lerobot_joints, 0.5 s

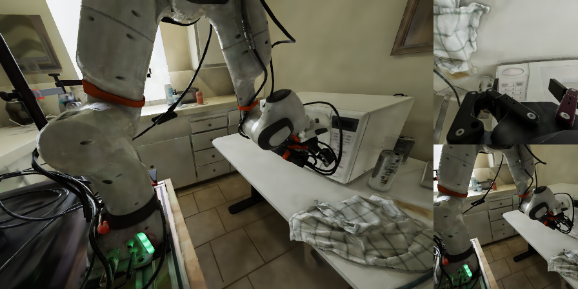R joints -10 26 4 -135 5 200 -8, 643 -73 130, 60 -7 -80, 9 100 -2, 88. Camera 92 -385 469, 35 84 -41, 90 -43 -9
{"j1.pos": -9.8, "j2.pos": 25.8, "j3.pos": 4.4, "j4.pos": -135.0, "j5.pos": 5.2, "j6.pos": 199.6, "j7.pos": -8.2, "grip.pos": 100}

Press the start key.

{"j1.pos": -10.3, "j2.pos": 24.8, "j3.pos": 4.9, "j4.pos": -135.7, "j5.pos": 5.0, "j6.pos": 198.8, "j7.pos": -7.6, "grip.pos": 100}
